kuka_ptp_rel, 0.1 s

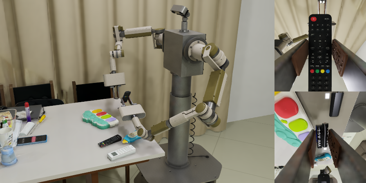R joints -9 60 -101 -93 -71 -20, 447 -124 151, -1 29 -96, -100 0 1, 20. L joints 45 56 -69 -13 -69 141, 442 79 203, 0 -95 31, 100 0 -1, 40. Camera 944 1679 871, -32 -88 -34, -94 34 0

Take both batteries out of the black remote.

R: PTP_REL {A1 -1.90, A2 -0.19, A3 0.33, A4 -2.92, A5 -2.64, A6 -0.20}
R: GRIP(16.4)
L: GRIP(0.0)
